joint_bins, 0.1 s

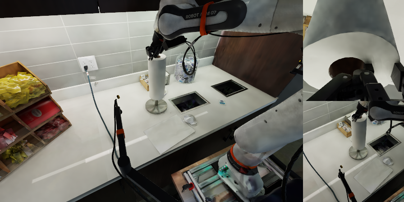R joints -3 -13 26 -113 3 126 1, 548 248 392, 38 14 -92, -34 94 0, 27. Camera -99 519 680, 70 -29 -65, -38 -93 0

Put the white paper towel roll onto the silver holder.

128 128 128 124 128 132 128 0
